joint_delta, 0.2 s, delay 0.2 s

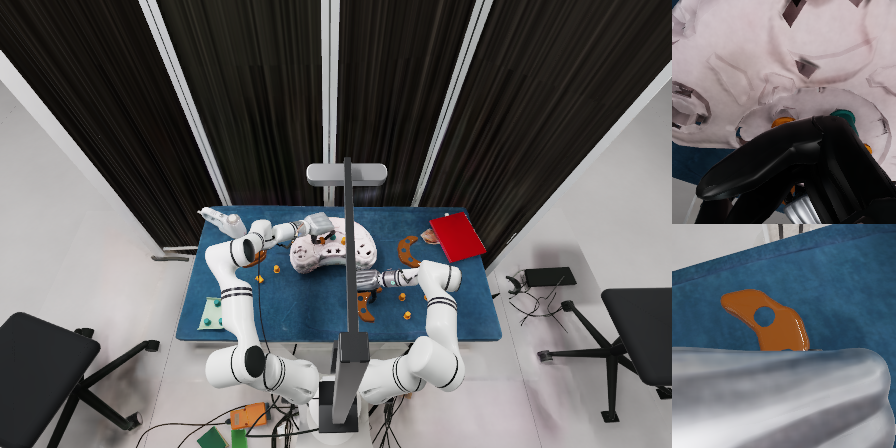R joints 70 -95 -30 -49 -110 62 42, 344 -95 15, -49 11 -86, 28 96 -4, 62, tips -18 86 129, -30 136 144, -35 81 101, -52 80 94, -58 82 63. L joints -86 -77 13 -58 103 34 -40, 520 58 149, -17 -13 -98, 56 -83 2, 16, tips 7 95 118, 24 110 143, 29 81 92, 42 77 76, 60 72 74. Camera -174 23 1278, 56 -1 -83, 1 -100 2

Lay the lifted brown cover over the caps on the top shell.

R499502503491504495488464t501504496i500492499 L502493500505497497500515t500500500i500500500
